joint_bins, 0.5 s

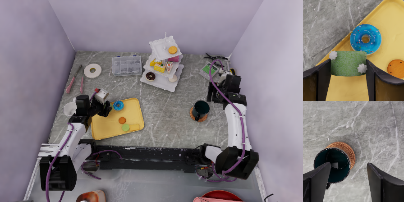R joints -10 67 59 -42 -5 -6, 292 -344 173, 64 -2 -77, -4 -100 -1, 63. L joints 3 51 20 -7 26 19, 261 252 79, 74 -41 -54, -48 -88 0, 53. Camera -161 -13 972, 46 1 -89, 4 -100 1

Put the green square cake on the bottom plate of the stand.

128 128 128 128 128 128 175 110 149 138 157 96 114 117
